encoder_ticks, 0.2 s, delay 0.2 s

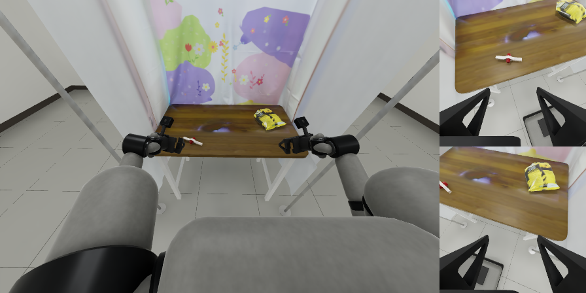R joints 12 34 16 -136 21 67 -22, 532 -271 178, 70 22 -67, 30 -95 0, 89. L joints 12 34 16 -136 21 66 -23, 533 270 177, 70 -23 -67, -31 -95 0, 88. Torso joints 648. Base. Camera 67 61 638, 69 -1 -72, 0 -100 1
2183,2436,2234,505,2292,2807,1800,89,2186,2435,2235,505,2287,2802,1790,88,648,0,0,2048

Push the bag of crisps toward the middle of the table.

2183,2436,2234,505,2292,2807,1800,89,2186,2435,2235,505,2287,2802,1790,88,648,20,3,2048
